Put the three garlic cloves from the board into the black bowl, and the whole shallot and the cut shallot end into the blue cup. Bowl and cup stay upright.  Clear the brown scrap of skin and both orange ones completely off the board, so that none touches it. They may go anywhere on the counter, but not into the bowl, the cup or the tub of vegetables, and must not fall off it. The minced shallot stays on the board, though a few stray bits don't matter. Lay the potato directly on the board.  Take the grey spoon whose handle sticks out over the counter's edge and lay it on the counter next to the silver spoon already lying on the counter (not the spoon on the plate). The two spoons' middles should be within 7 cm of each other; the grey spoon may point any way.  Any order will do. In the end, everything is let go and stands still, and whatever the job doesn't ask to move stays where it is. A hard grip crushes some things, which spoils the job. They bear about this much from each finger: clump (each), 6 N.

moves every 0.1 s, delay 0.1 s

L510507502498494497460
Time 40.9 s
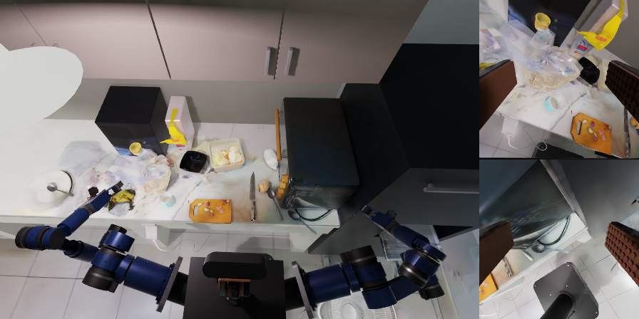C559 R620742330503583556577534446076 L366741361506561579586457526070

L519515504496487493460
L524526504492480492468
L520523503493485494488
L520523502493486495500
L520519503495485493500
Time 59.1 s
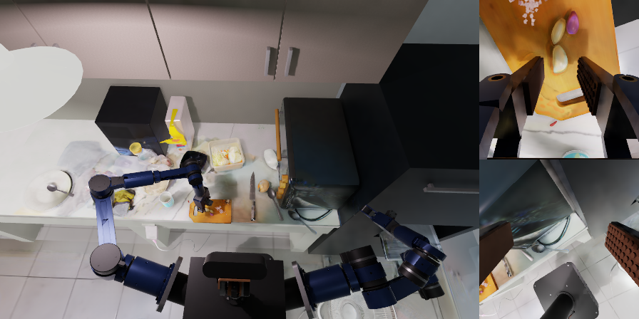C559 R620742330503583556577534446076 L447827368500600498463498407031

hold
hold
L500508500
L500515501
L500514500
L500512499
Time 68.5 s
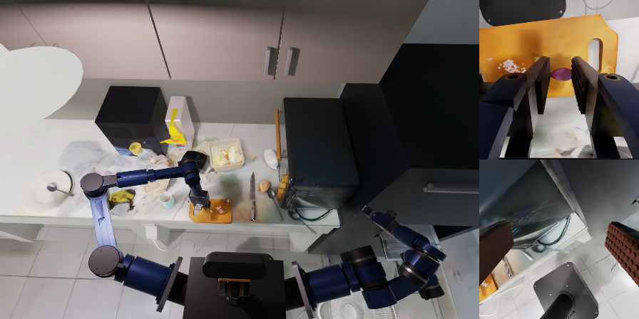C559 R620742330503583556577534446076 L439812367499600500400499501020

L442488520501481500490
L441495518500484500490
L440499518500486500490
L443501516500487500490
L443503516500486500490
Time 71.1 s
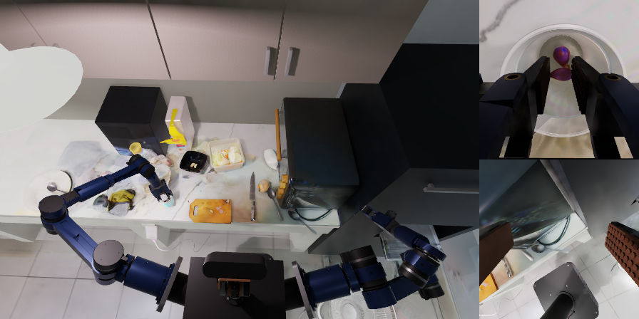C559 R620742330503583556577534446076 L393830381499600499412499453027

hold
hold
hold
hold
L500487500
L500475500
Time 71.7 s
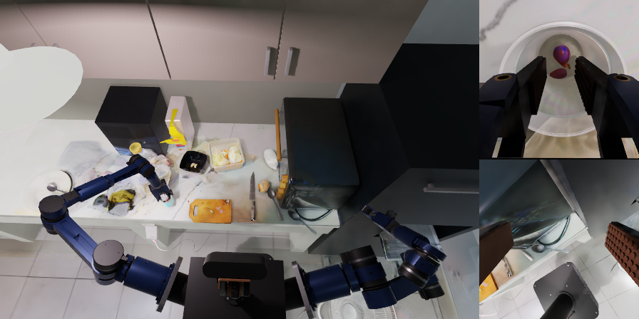C559 R620742330503583556577534446076 L392829381498600499412498453027

L500469502
L500467502
L507466500
L512467499501498500500
L534478495501494500500
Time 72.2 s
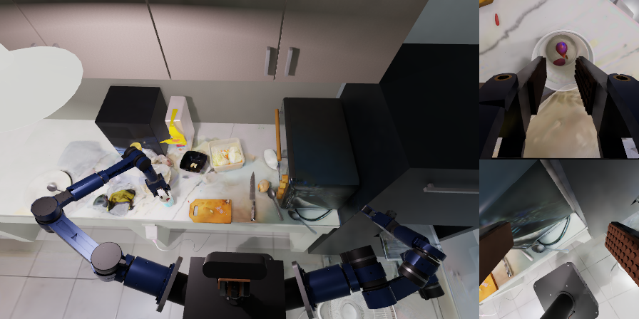C559 R620742330503583556577534446076 L395811381498600499412498452027

L555488491501491499500
L563495488500491500500
L564499488500492500500
L566502486500492500500
L565504487500492500500
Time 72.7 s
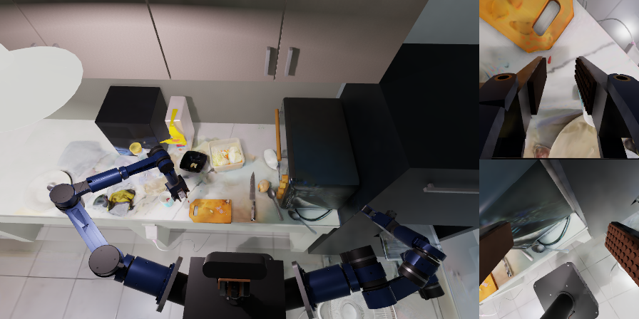C559 R620742330503583556577534446076 L427809373499600499424499435027

L564512486500491500500
L561519487500489500500
L545527490500493500500
L530533491
L516529495
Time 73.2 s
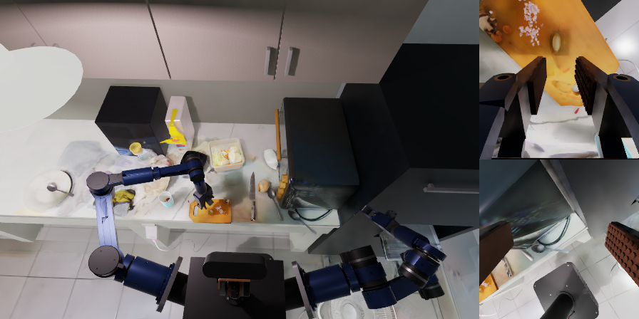C559 R620742330503583556577534446076 L454821366499600499434499425027

L506523497
L501516498
L500511499
L500505500
hold
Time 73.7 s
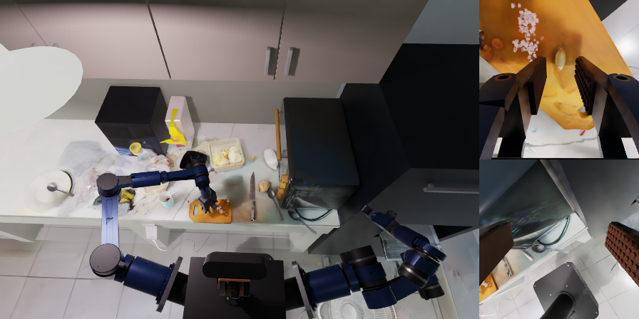C559 R620742330503583556577534446076 L455827366499600499434499425027

hold
hold
L500508500
L501516500
L501515499
L500512499
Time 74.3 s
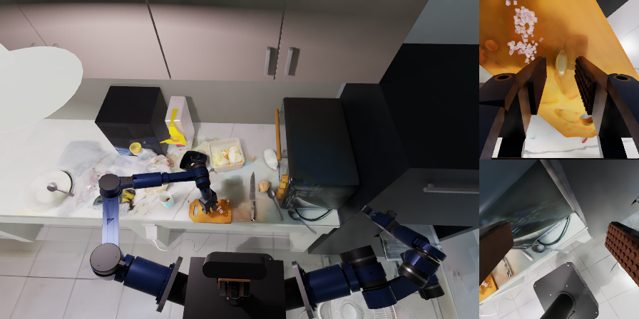C559 R620742330503583556577534446076 L455832366499600499434499425027

L500509499
L500507499
L500504500500499500474
L500501500500499500474
L500500500500500500487
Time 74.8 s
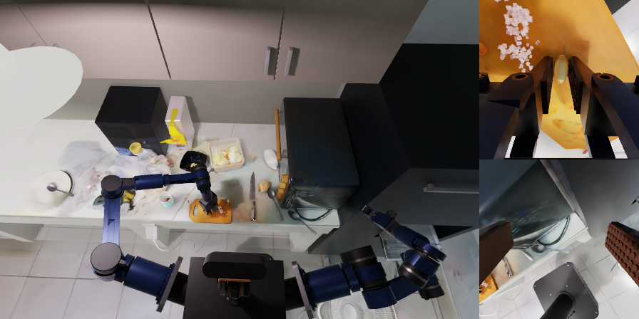C559 R620742330503583556577534446076 L455835366499600499434499425011

L500500500500500500491
L500500499500500500491
L500500500500500500491
L499486501
L499472502501500500491
L493459517503500499491
L487450530504501499491
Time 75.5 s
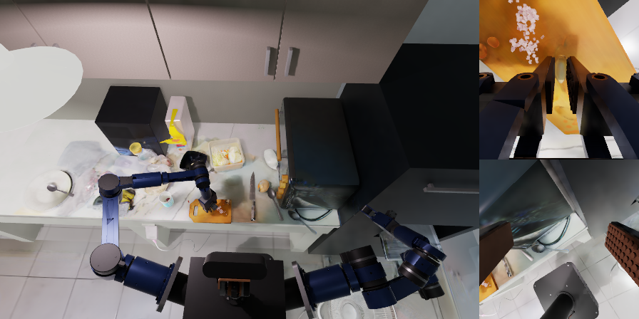C559 R620742330503583556577534446076 L454825368500600500434500424011

L481460545504500499491
L476472555504500499491
L472483559503500500491
L473490560502500500491
L473496560502499499491
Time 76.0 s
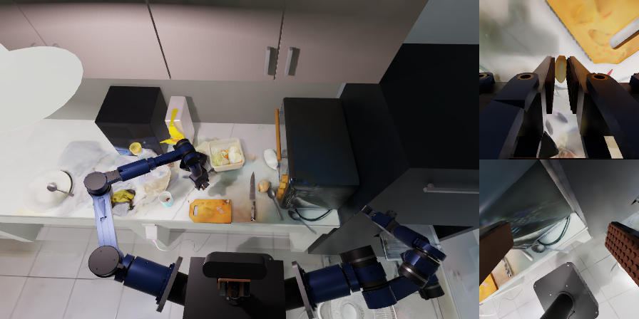C559 R620742330503583556577534446076 L442810398501600507433506426011

L472500560
L472502560502499500491
L473503559
L478505550502500500491
L483507541
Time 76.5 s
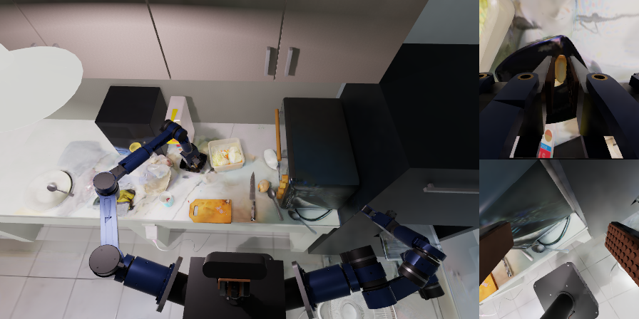C559 R620742330503583556577534446076 L428811430501599511433509426011

L488508529502500499491
L493508519
L496508510
L499509505
L500505502
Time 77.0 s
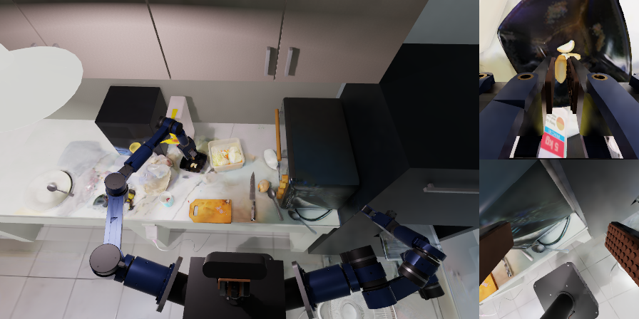C559 R620742330503583556577534446076 L425816439502599512433511427011

hold
hold
hold
L502512501
L504523502
L503529502
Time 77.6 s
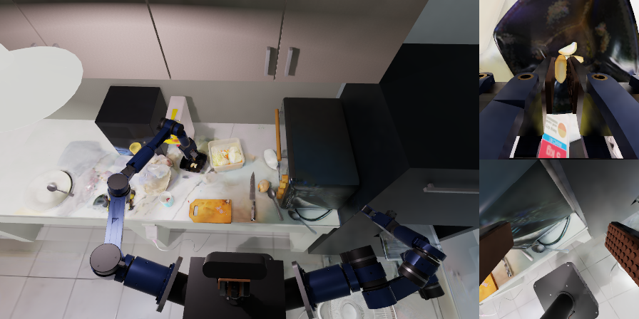C559 R620742330503583556577534446076 L426822440502599513433511427011

L502531503
L501525502
L501518501
L501512500
L501509500
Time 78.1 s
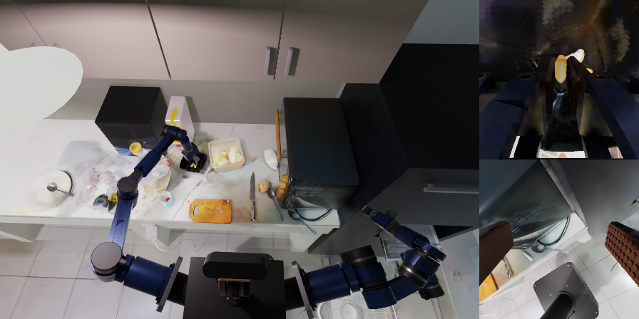C559 R620742330503583556577534446076 L427832441502599512433511427011

L500505501500500500514
L500501500500500500512
L500500500500500500510
hold
hold
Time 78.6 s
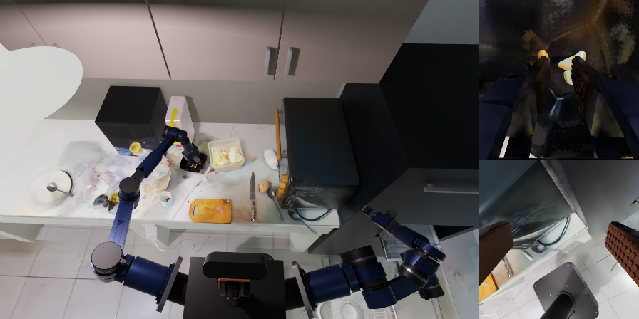C559 R620742330503583556577534446076 L427834442502599512433511427020

hold
hold
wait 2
L500488498
L499476496
L501460493
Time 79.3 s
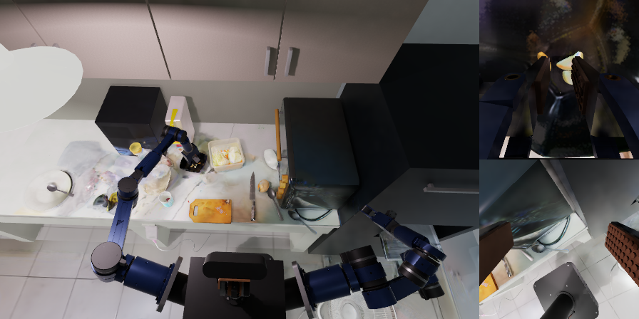C559 R620742330503583556577534446076 L427829441503599512433511427020

L504451489
L516460480500516501523
L527473471500532502523
L535485464499535503515
L540494458498534503500
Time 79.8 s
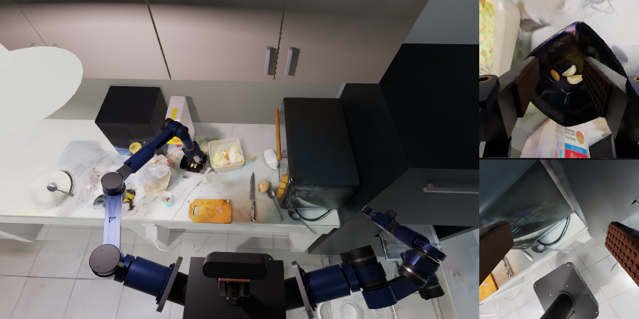C559 R620742330503583556577534446076 L437812427504599510410508456042

L543498457498536503500
L543499458499538503500
L543501458499534502500
L543502457498529502500
L543505457498532503500
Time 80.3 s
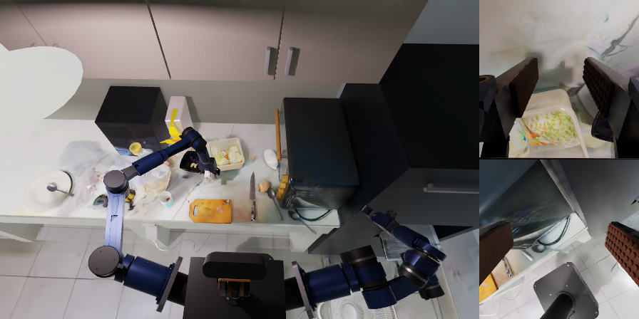C559 R620742330503583556577534446076 L463812401503600504404502527042

L543509458499536503500
L536514464499536503500
L529516471498536503500
L522520479498524502500
L516523484499512501500
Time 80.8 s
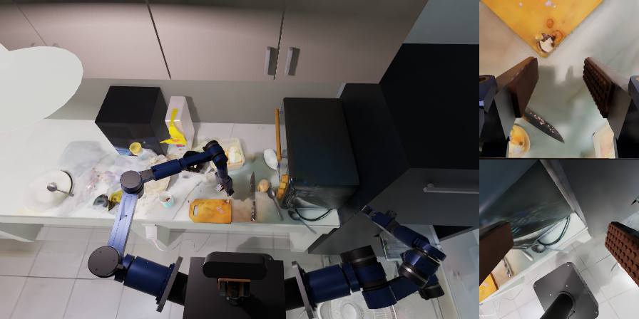C559 R620742330503583556577534446076 L478819385500600501434499575042

L508521490500505500500
L503519496
L501514499
L500510499
L500505499
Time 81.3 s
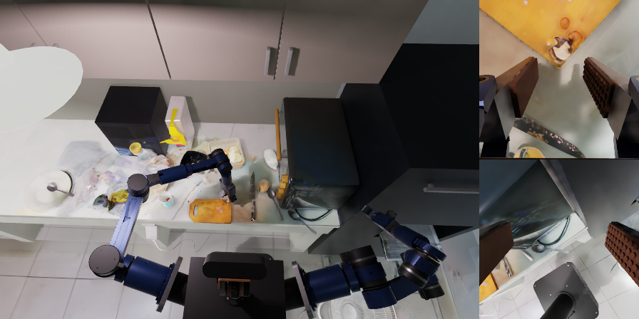C559 R620742330503583556577534446076 L480828382500600501437499578042

hold
hold
hold
L500507500
L499514499
L499514499
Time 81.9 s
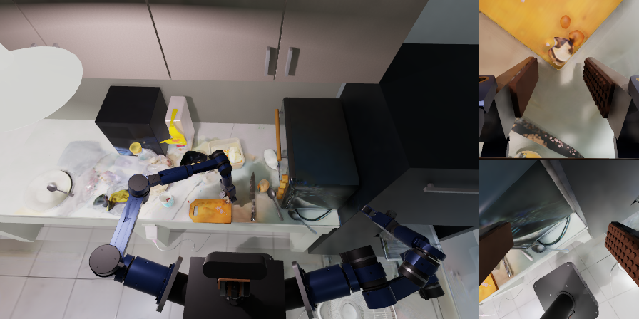C559 R620742330503583556577534446076 L480831382500600501437499578042

L500511499
L500508499
L500507500
L500504500500500500460
L500501500500500500460
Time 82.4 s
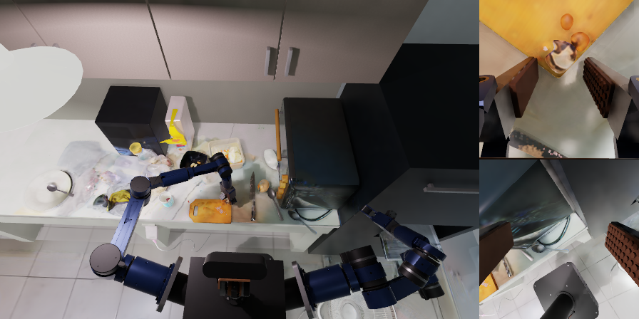C559 R620742330503583556577534446076 L480835382500600501437499577028

L500500500500500500471
L500500500500500500475
L500500500500500500475
L500500499500500500475
L500490502
L500479504
L497481517
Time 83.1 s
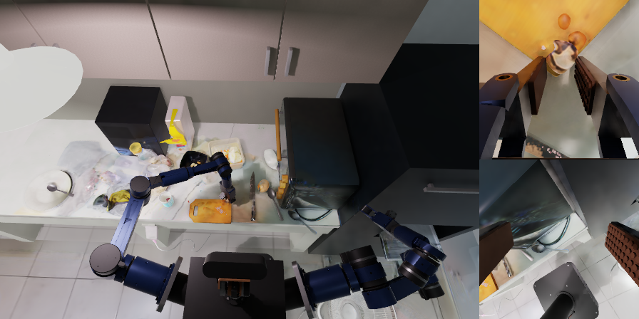C559 R620742330503583556577534446076 L480831383500600501436499577026

L494489528
L494505524
L497518516
L498518508
L499515502
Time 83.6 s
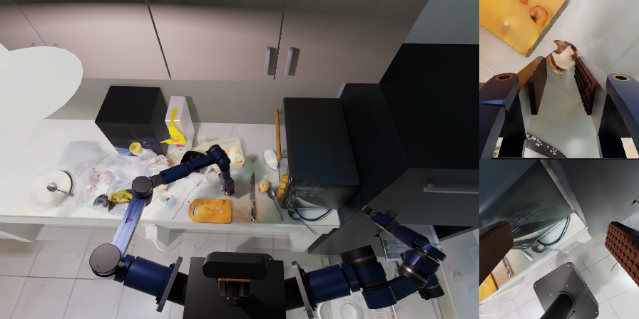C559 R620742330503583556577534446076 L478834393500600501437499577026

L500511500
L500508499
L500504500500500500514
L500501500500500500512
L500500500500500501510
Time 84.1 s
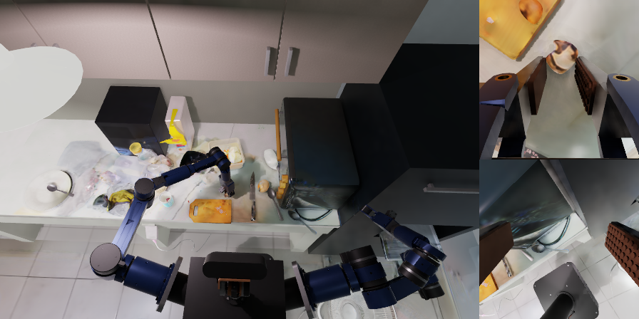C559 R620742330503583556577534446076 L478837393500600501437499577035

hold
hold
hold
hold
L499486500500497500500
L499472499500494500500
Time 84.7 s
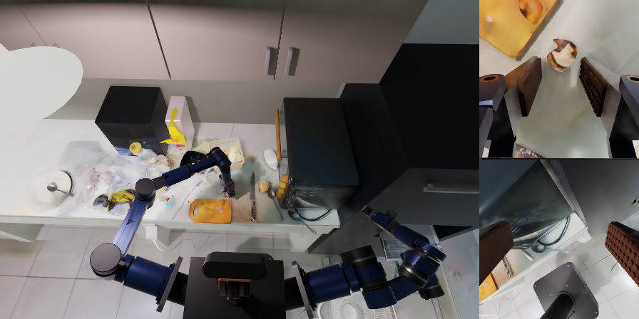C559 R620742330503583556577534446076 L478834393499600501435499576036

L497461495500490500494
L495456489500486500494
L492477481500487499500
L489499475501489499500
L491512482500494500500
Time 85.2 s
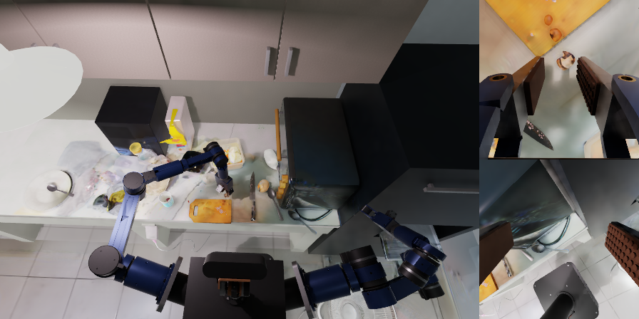C559 R620742330503583556577534446076 L474822384500600501419499559030

L496516493
L499514497
L500510499
L500505500
hold
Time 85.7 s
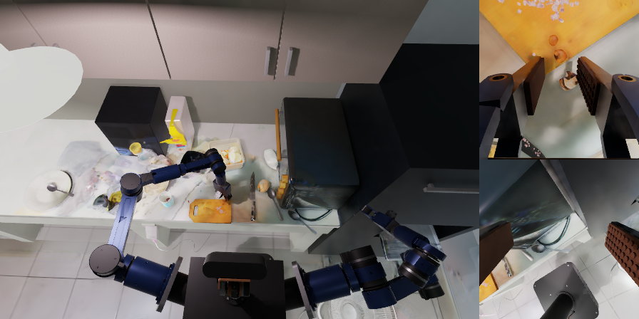C559 R620742330503583556577534446076 L473828383500600501419500559030

hold
hold
L500508500
L500516500
L500516499
L500513499
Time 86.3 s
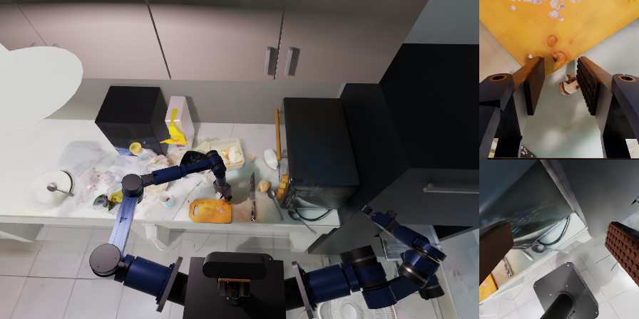C559 R620742330503583556577534446076 L473832383500600501419499559030

L500510500
L500507500
L500504500500500500471
L500501499500500500471
L500500500500501500483
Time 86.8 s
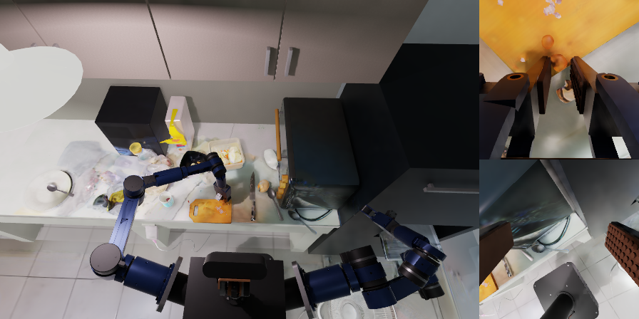C559 R620742330503583556577534446076 L473835384500600501419499558014

L500499500500500500488
L500500499500500500488
L500500500500500500488
L499489502
L497478503
L487482513
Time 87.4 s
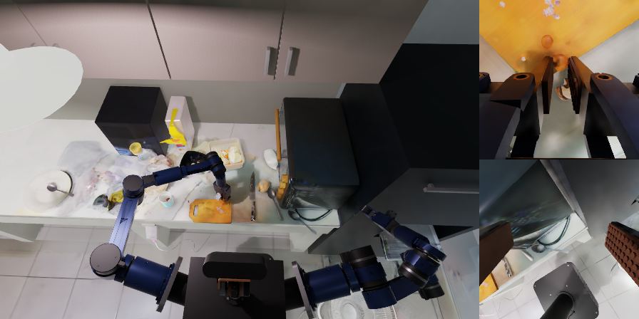C559 R620742330503583556577534446076 L472831384500600501419499559014

L478489523
L481505519
L487518513
L493519505
L497516502
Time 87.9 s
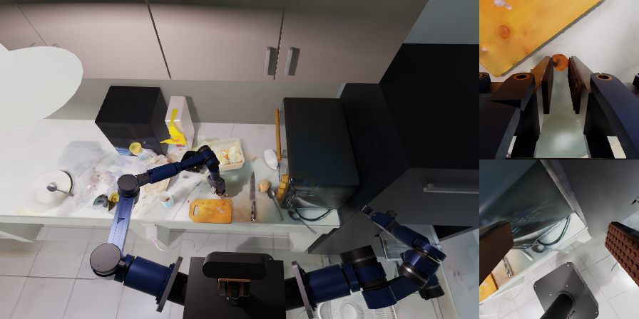C559 R620742330503583556577534446076 L465835392500600501419499559014

L499511500
L500507499
L500504500500500500514
L500501500500500501512
L500500500500500500510
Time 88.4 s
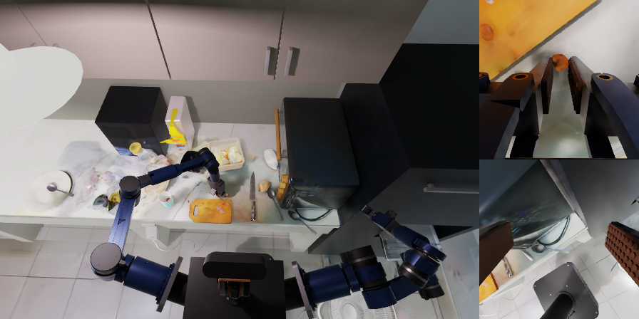C559 R620742330503583556577534446076 L465838392500600501419499559023

hold
hold
hold
hold
L500485499500502500500
L501471499500504500500
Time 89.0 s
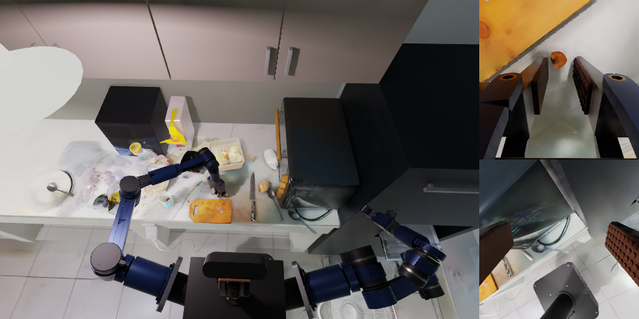C559 R620742330503583556577534446076 L465834392500600501420499560024

L506461492500507500500
L510457482500510500500
L515477473501510500500
L518499468501508500500
L512511476500504500500
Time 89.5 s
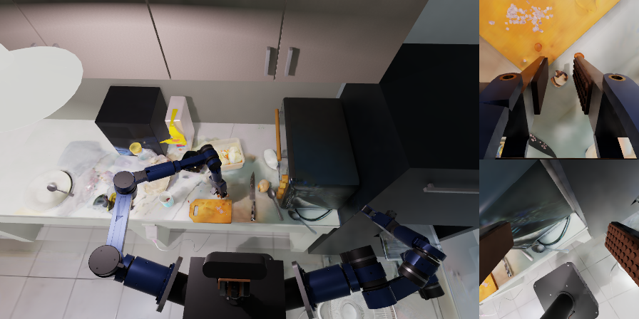C559 R620742330503583556577534446076 L470822380499600501430499572024

L505516489
L501515496
L500511498
L500505500
hold
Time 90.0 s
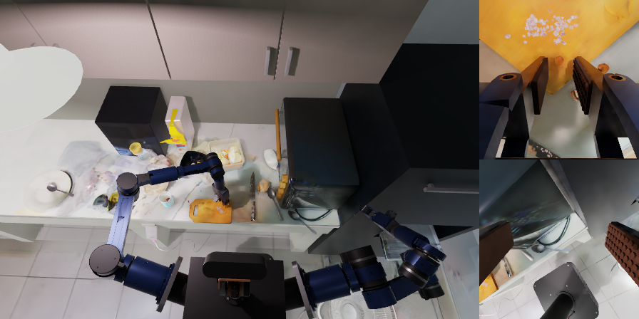C559 R620742330503583556577534446076 L472828377499600501431499572024

hold
hold
L500508500
L501515500
L501515499
L500512499
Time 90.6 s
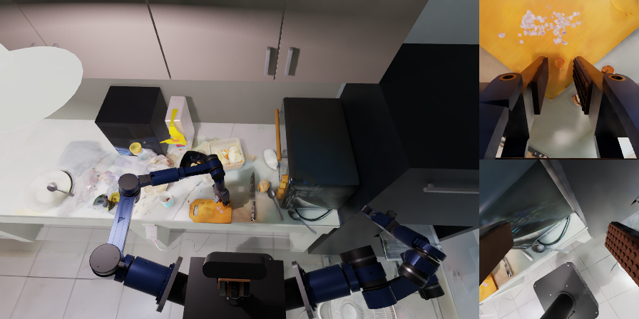C559 R620742330503583556577534446076 L472833377500600501431499572024

L500509499
L500507499
L500504500500501500477
L500501500500501500477
L500500500500500500488
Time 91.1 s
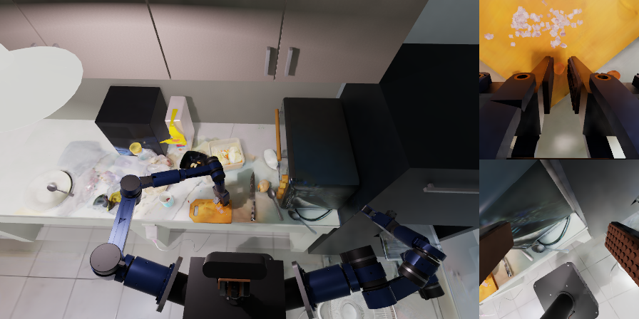C559 R620742330503583556577534446076 L472835378499600501431498572009

L500500500500500500493
L501500500500500500493
L501500500500500500493
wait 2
L504489498
L508478498
L526481496
L543489492
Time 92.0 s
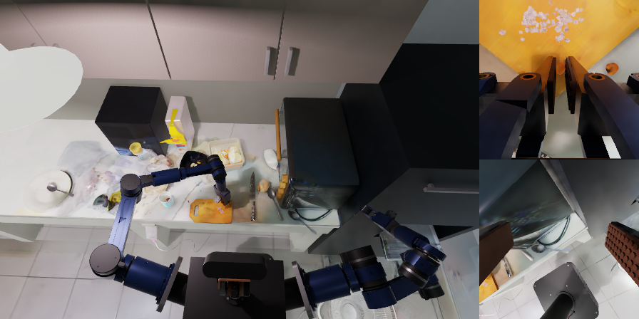C559 R620742330503583556577534446076 L480829375499600501431499572009

L539504491
L530516493
L516519496
L506517497
L502512499
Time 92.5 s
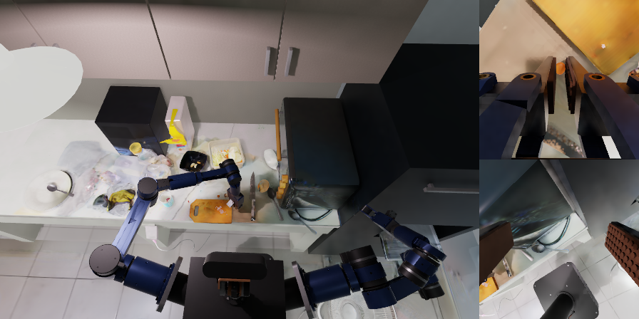C559 R620742330503583556577534446076 L490836373500600501431499572009

L501509499
L500505500500500500514
L500502500499500500512
L500500500500500500510
hold
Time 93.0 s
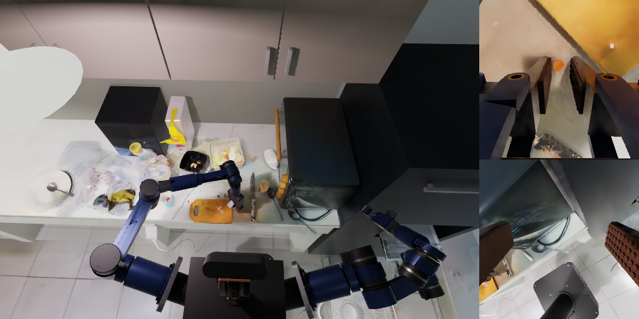C559 R620742330503583556577534446076 L491838373500600501431499572018

hold
hold
hold
L500487501501498497500
L501475501502496494500
L509463512504492488540
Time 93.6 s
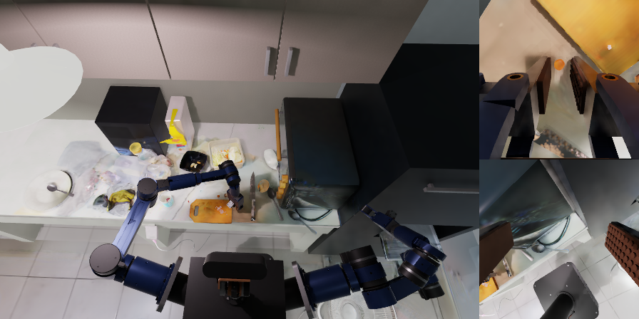C559 R620742330503583556577534446076 L492831373507600503428503569024

L519455521506489483540
L529467534507489483540
L537483542507489485527
L539493540505491488515
L539498538504494490506
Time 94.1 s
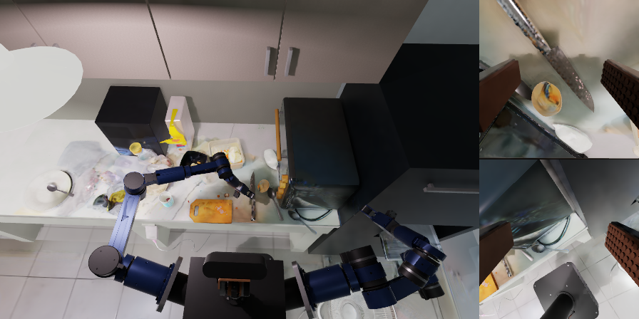C559 R620742330503583556577534446076 L509818390532593516419518556074

L534502531503494490500
L528504523503494490500
L518507515502496494500
L512508509501497497500
L508508505
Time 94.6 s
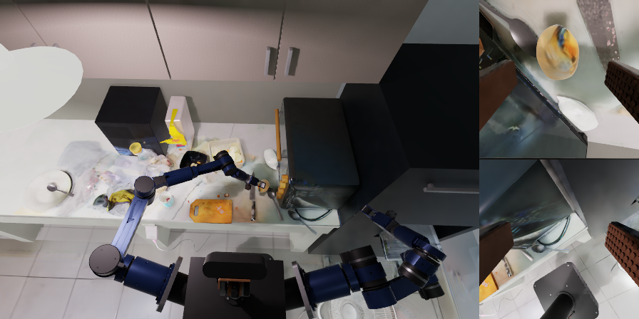C559 R620742330503583556577534446076 L523820402543587523418527550075

L505508503
L503504501
hold
hold
hold
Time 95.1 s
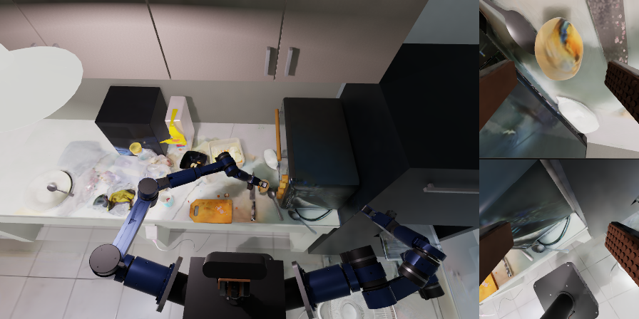C559 R620742330503583556577534446076 L524823403543587524417528549075

L504509501
L509519501
L511523502
L512523504
L510518503
L507514501
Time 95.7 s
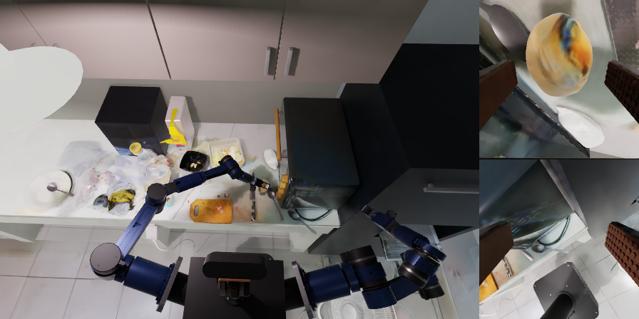C559 R620742330503583556577534446076 L529832404543587524417528549075

L505510502
L504507501
L502503500500500500460
L501501500500500500460
L500500500500500500460
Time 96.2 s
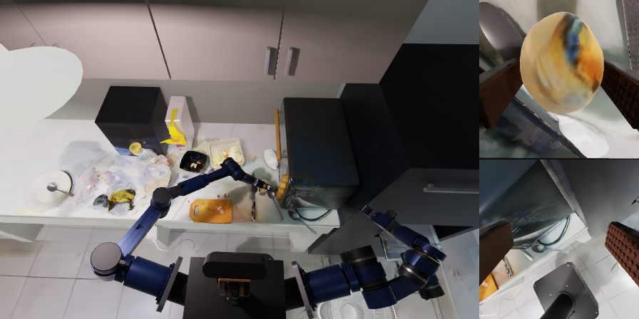C559 R620742330503583556577534446076 L531835405543587524417528549059

L500500500500501500460
L500500500500501500460
L500500500500500500460
hold
L497488498
L493476496
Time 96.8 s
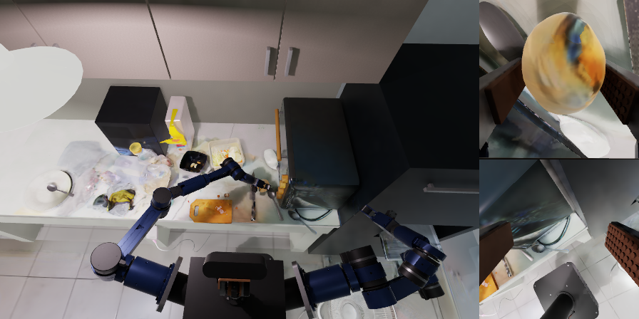C559 R620742330503583556577534446076 L530834404543587523417528549059

L477470489
L462467484
L449479481
L442493480
L441498476
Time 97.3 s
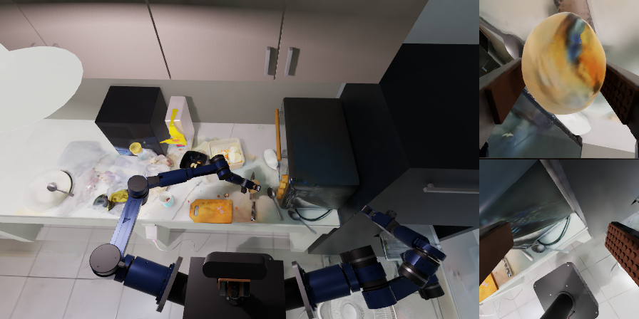C559 R620742330503583556577534446076 L507822394543587523418528550059

L442499476
L442500476
L442500475
L442500475
L442500475
